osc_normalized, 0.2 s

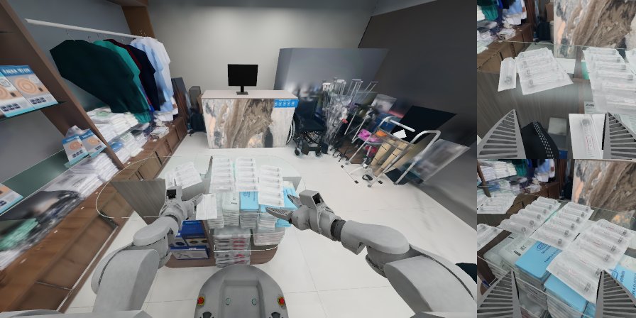R 397 -157 110, 71 41 -58, 50 -87 0, 119. L 446 263 85, 81 12 -57, 14 -99 0, 119. Base. Camera 56 24 632, 78 0 -62, 0 -100 1

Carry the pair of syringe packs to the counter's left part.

[0.000, 0.000, 0.000, 0.000, 0.000, 0.000, -0.98, 0.000, 0.000, 0.000, 0.000, 0.000, 0.000, -0.99, 0.045, -0.025, -0.003]
